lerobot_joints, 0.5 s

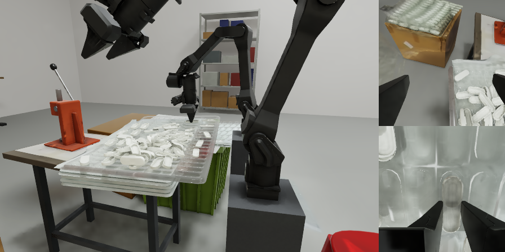R joints -17 97 56 -49 8 -19, 259 -314 110, -4 -14 -99, 3 -99 13, 16. L joints 1 71 75 -45 0 -1, 356 214 368, 75 1 -66, 3 -100 2, 86. Camera 67 661 339, 20 -95 -25, -98 -20 0
{"right_j1.pos": -17.0, "right_j2.pos": 97.1, "right_j3.pos": 56.4, "right_j4.pos": -48.8, "right_j5.pos": 8.0, "right_j6.pos": -18.5, "right_grip.pos": 19, "left_j1.pos": 0.6, "left_j2.pos": 71.2, "left_j3.pos": 74.6, "left_j4.pos": -44.7, "left_j5.pos": 0.2, "left_j6.pos": -1.1, "left_grip.pos": 100}

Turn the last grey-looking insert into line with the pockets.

{"right_j1.pos": -16.9, "right_j2.pos": 97.4, "right_j3.pos": 56.1, "right_j4.pos": -48.4, "right_j5.pos": 8.0, "right_j6.pos": -18.2, "right_grip.pos": 31, "left_j1.pos": 0.6, "left_j2.pos": 71.2, "left_j3.pos": 74.6, "left_j4.pos": -44.7, "left_j5.pos": 0.2, "left_j6.pos": -1.1, "left_grip.pos": 100}
